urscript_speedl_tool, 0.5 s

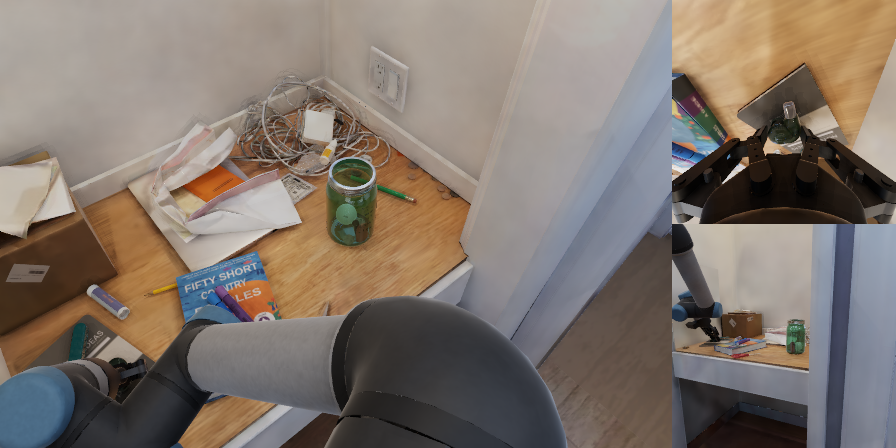R -347 722 295, -17 87 47, -94 1 -35, 51. Camera 759, 0 76 64, 100 0 0

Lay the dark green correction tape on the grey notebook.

speedl(in_tool([0.000, -0.001, 0.001, 0.00, -0.01, 0.00]), a=5)
rq_move(57)
